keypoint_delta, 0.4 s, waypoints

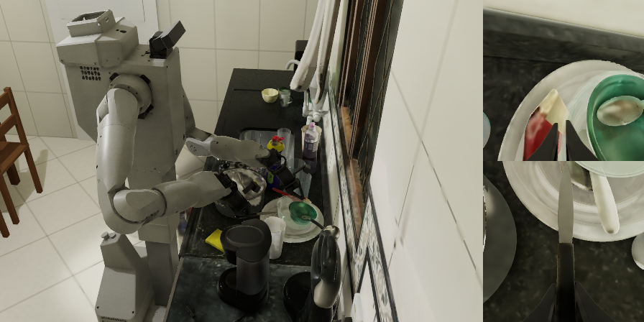R 21 1176 1355, 45 86 22, 44 -1 -90, 16. L 249 1185 1468, 61 73 -30, -12 -29 -95, 7. Camera 1281, 0 56 83, 100 0 0

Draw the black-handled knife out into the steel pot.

R497499499507500486494500513 L499501500503500506501496494
